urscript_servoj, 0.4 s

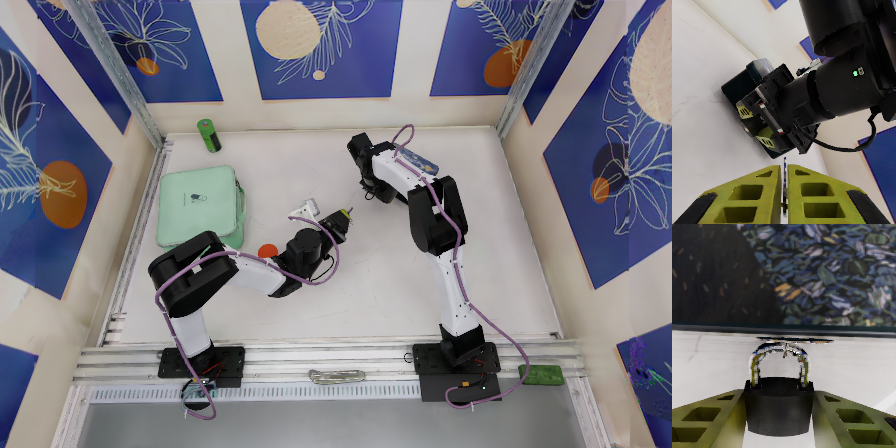R joints 24 131 107 -55 20 61, 468 -163 52, 29 -24 -93, -63 -77 0, 31. L joints -55 104 40 57 -24 -59, 329 -42 160, 86 -50 -12, -19 -53 83, 1. Camera -186 -37 961, 52 1 -86, -1 -100 -2
servoj([0.4138, 2.2851, 1.8721, -0.9667, 0.3496, 1.0720]) # right
rq_move(170) # right
servoj([-0.9550, 1.8149, 0.6964, 0.9909, -0.4232, -1.0261]) # left
rq_move(253) # left

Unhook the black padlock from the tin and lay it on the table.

servoj([0.3509, 2.3147, 1.9744, -1.1176, 0.1798, 1.0047]) # right
rq_move(255) # right
servoj([-1.0615, 2.1054, 0.8563, 1.2157, -0.6128, -1.2375]) # left
rq_move(255) # left
